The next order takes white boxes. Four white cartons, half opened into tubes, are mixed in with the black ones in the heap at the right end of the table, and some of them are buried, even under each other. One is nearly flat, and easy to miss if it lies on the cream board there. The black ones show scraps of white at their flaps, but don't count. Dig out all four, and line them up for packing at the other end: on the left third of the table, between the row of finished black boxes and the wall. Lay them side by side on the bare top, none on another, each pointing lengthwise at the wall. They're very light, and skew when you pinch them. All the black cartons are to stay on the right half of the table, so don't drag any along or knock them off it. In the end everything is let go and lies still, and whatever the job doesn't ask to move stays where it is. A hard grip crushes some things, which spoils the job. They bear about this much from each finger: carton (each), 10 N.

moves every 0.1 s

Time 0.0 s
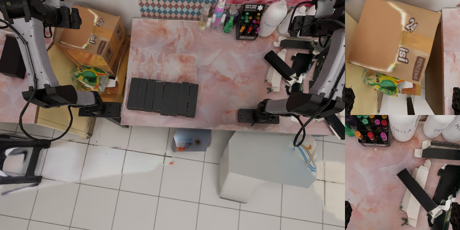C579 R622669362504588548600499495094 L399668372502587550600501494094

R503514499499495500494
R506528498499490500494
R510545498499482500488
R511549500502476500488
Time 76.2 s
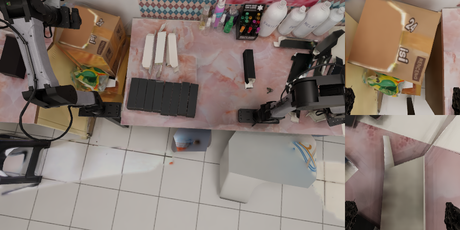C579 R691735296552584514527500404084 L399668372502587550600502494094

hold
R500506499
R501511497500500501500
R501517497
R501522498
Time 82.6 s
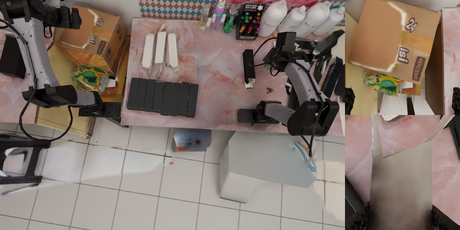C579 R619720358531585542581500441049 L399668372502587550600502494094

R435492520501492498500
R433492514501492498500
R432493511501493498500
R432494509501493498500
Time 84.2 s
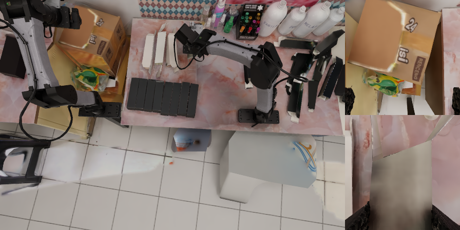C579 R523725379502584554600500497049 L399668372502587550600502494094

R479561510499493497500
R483549507500495500500
R484541505501497501500
R483534504
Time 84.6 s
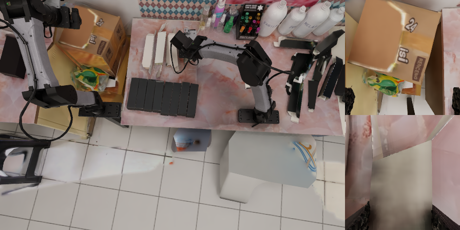C579 R519737381501584554600499499049 L399668372502587550600502494094

R484530502
R489523501
R493518502
R495512503500499499516
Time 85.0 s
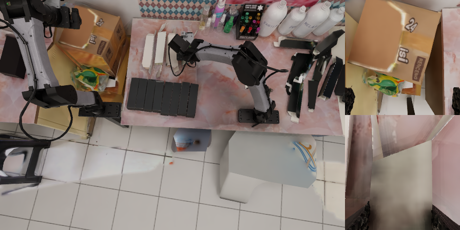C579 R516742380500584554600499501049 L399668372502587550600502494094

R496511504500499499516
R496512504499499499509
R496512503
R497510503
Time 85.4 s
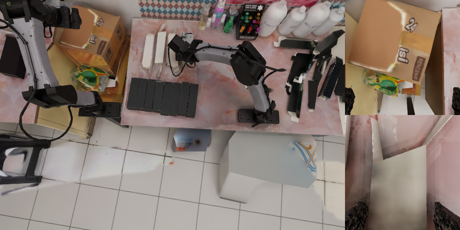C579 R516744380501585553600498501064 L399668372502587550600502494094

R497504503
R497499503
R497497503
hold
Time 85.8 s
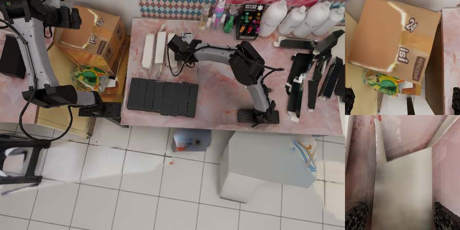C579 R515744381500584554600499502064 L399668372502587550600502494094

hold
R502502500
R502502500
R502502500
R502501500
R502501500
R501501500
R501501499
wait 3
R501491500
R501481500
R501464500
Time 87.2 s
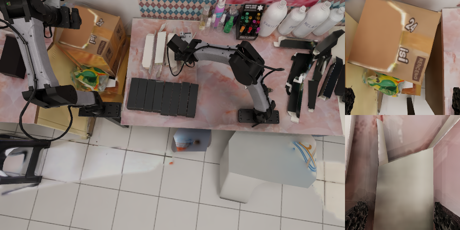C579 R515743381500585553600498502064 L399668372502587550600502494094

R501448499
R510430496
R519416492
R534416487
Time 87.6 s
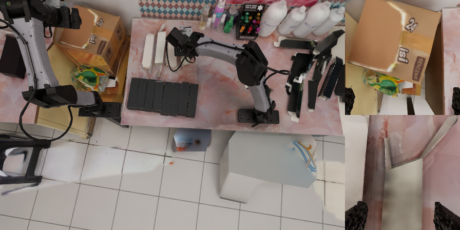C579 R515729380500585552600498503064 L399668372502587550600502494094

R544424485
R547445485
R545467483
R536483485498500497500
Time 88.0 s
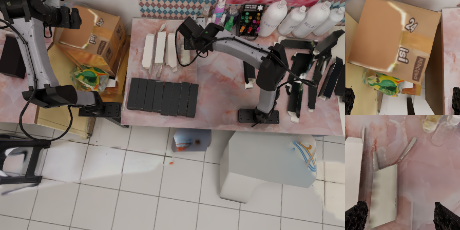C579 R525712378498584555600501502064 L399668372502587550600502494094

R528488486498499497500
R520488490
R515486493
R512486494
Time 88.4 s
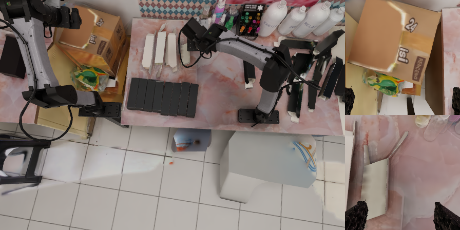C579 R529712376500585553600498503064 L399668372502587550600502494094

R511488494
R511488494
R511488495
R509488496
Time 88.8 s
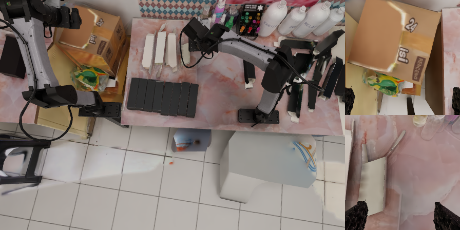C579 R530711375500585553600498503064 L399668372502587550600502494094

R506492498
R503498498
R501503499
R500503500
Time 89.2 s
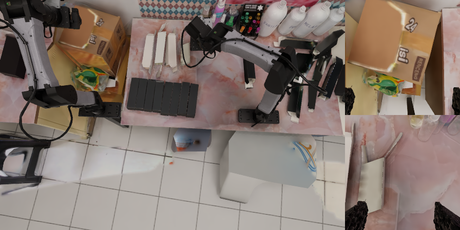C579 R532709375500584553600499503064 L399668372502587550600502494094

R499502500
R499502500
R499502500
R499502501
R499502501
R499502500
R499502500
R499502500
R499502501
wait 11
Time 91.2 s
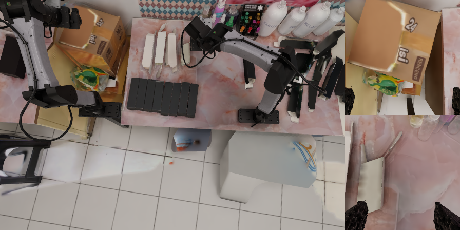C579 R532709375500585553600498503064 L399668372502587550600502494094

hold
hold
hold
hold
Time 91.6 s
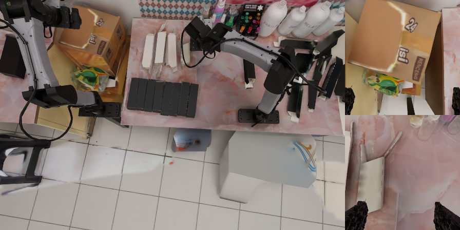C579 R532709375500585553600498503064 L399668372502587550600502494094

done
